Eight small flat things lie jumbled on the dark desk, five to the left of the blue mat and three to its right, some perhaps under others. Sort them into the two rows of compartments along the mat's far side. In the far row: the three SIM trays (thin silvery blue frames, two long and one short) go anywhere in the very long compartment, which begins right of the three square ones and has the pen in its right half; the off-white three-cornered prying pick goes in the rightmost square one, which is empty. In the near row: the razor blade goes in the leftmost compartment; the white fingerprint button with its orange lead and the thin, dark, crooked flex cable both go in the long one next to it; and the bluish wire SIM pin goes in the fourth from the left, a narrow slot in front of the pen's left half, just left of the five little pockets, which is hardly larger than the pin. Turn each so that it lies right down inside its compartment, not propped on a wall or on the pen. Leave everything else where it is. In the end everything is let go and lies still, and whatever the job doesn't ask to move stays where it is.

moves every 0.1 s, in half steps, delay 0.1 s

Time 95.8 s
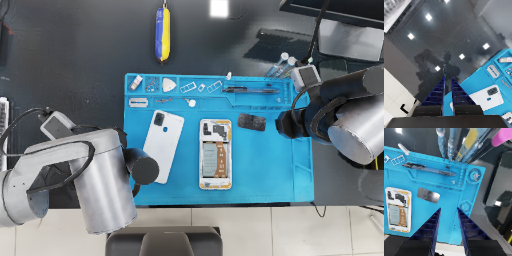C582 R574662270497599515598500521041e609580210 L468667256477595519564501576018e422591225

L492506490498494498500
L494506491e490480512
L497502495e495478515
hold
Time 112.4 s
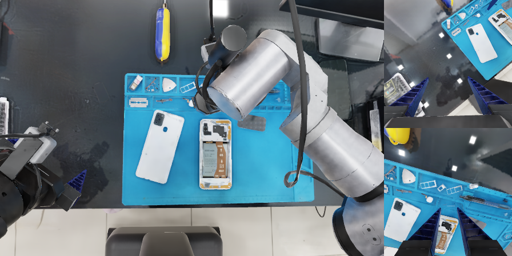C582 R534670282497599510596500528041e575587230 L454653253531585542580500440103e384556202

R500512500500502500500
R500512498
R503514496
R502510498
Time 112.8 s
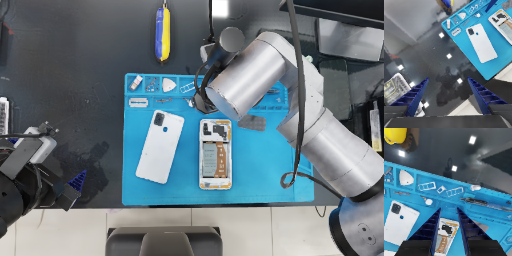C582 R534672282497599510596500527041e574587230 L454653253531585542580500440103e384556202

R500506498
R501504496
R501504496
R501504496
R501504496
R501504496
R501504496
R501504496
R501504496
R501504496
R501504496
R501504496
R501504496
R501504496498502500489
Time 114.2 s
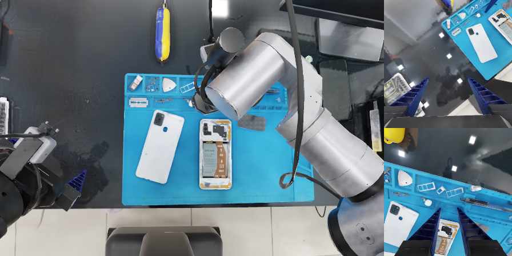C582 R534672282497599510596500527041e574587230 L454653253531585542580500440103e384556202

R501504496498502500489
R501504496498500500494
R501502496
R501502496
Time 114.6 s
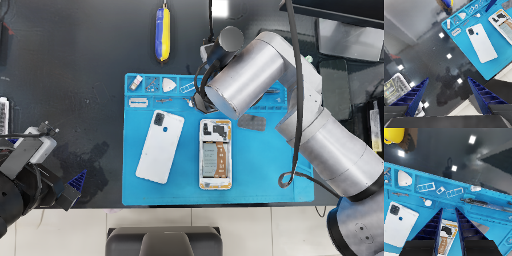C582 R534672282497599510596500527033e573587230 L454653253531585542580500440103e384556202

R501502496
R501498496
R501494496
R501488496
R502484500
R502488502
